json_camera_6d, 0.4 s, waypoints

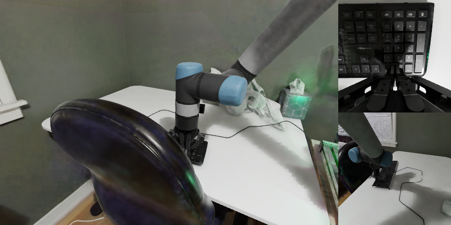R 58 138 621, 1 90 43, 94 13 -30, 1. Camera 429, 0 -90 -43
{"arm": {"position": [0.058, 0.138, 0.621], "rotation": [0.331, -0.405, 0.852, 0.944, 0.134, -0.303], "gripper": 0.001}}

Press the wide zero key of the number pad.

{"arm": {"position": [0.058, 0.074, 0.591], "rotation": [0.331, -0.407, 0.851, 0.944, 0.140, -0.300], "gripper": 0.042}}
